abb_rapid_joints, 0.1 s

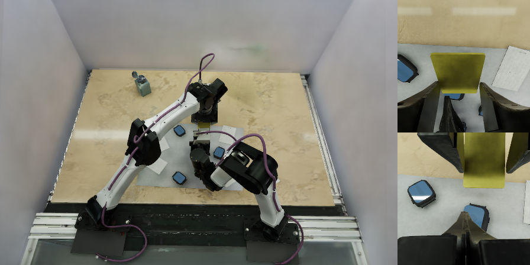R joints 55 118 40 65 46 12, 348 -18 46, 98 13 -18, 12 -99 -4, 0. L joints -42 146 145 -71 -15 -42, 414 -39 84, 39 -1 -92, 3 -100 2, 53. Camera -156 -34 966, 50 1 -86, 6 -100 2
T_ROB_R: MoveAbsJ [54.6,117.9,39.7,65.0,46.3,11.9], vmax, fine, tool0;
T_ROB_R: g_MoveTo 0.0;
T_ROB_L: MoveAbsJ [-42.0,146.1,145.3,-70.7,-15.4,-41.6], vmax, fine, tool0;
T_ROB_L: g_MoveTo 53.4;

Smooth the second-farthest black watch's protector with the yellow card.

T_ROB_R: MoveAbsJ [52.9,112.6,40.5,56.2,42.7,9.6], vmax, fine, tool0;
T_ROB_L: MoveAbsJ [-41.4,146.6,147.1,-71.4,-14.8,-40.7], vmax, fine, tool0;
T_ROB_L: g_MoveTo 12.6;
